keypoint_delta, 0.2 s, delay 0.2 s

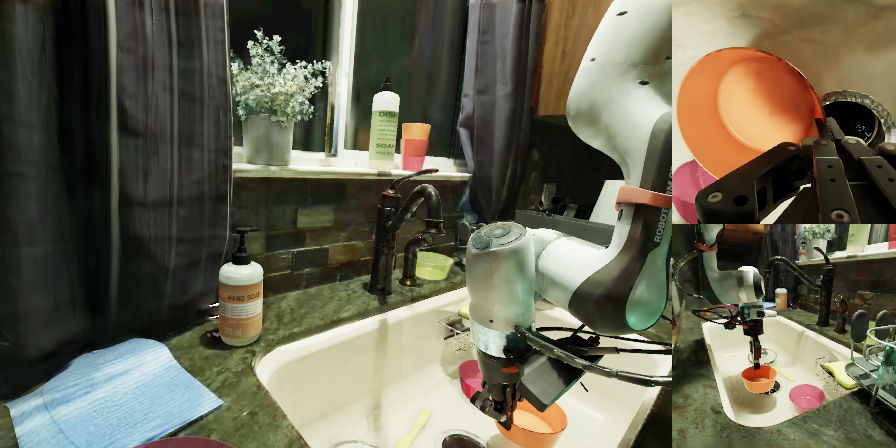R 314 413 477, 26 96 14, -84 30 -45, 3. Camera 296, 1 19 98, 100 -6 0

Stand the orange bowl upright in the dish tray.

R512490496496501498504499502
